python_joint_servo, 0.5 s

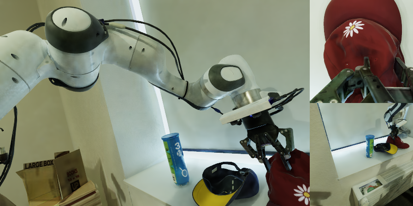R joints -7 49 -28 -80 6 119 -22, 594 -378 110, -23 -18 -96, 15 96 -22, 43. Camera 40 -449 354, 79 61 2, 59 -77 -25
arm.servo_j([-0.126, 0.858, -0.489, -1.391, 0.108, 2.070, -0.390])
arm.gripper.move(0.043)

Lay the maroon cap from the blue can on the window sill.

arm.servo_j([-0.123, 0.906, -0.493, -1.360, 0.102, 2.120, -0.359])
arm.gripper.move(0.004)
